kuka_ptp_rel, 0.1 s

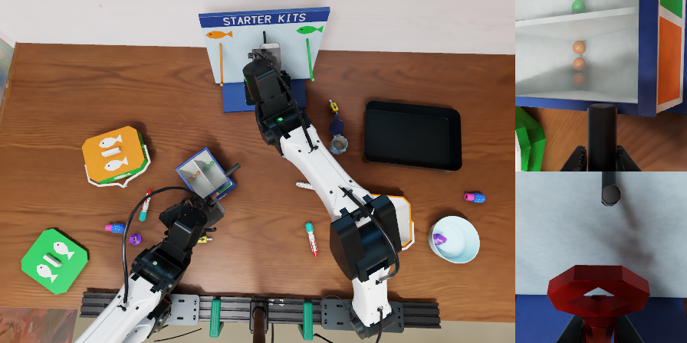R joints 31 127 105 -14 21 12, 566 3 189, 84 7 -55, 10 -99 2, 13. L joints -30 59 20 -13 -25 37, 256 190 83, 69 11 -71, -59 -48 -65, 14. Camera 145 6 874, 25 1 -97, 3 -100 0

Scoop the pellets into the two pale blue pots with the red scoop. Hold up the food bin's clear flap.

R: PTP_REL {A1 0.04, A2 0.07, A3 -0.07, A4 0.31, A5 0.08, A6 -0.03}
R: GRIP(0.0)
L: PTP_REL {A1 0.01, A2 -0.12, A3 0.05, A4 -0.04, A5 0.81, A6 0.13}
L: GRIP(8.5)
